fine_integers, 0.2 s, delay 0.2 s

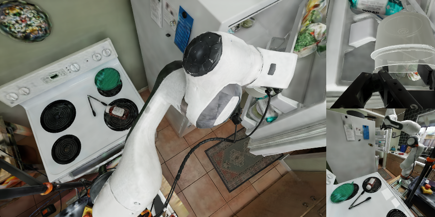R 68 -583 667, -23 -76 -61, 96 -27 -2, 51. Camera 50 -181 1073, 28 -20 -94, -59 -81 0
6840,-58310,66724,19303,14758,-9747,5075

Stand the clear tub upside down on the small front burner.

9921,-54329,59765,18695,17231,-8353,8796
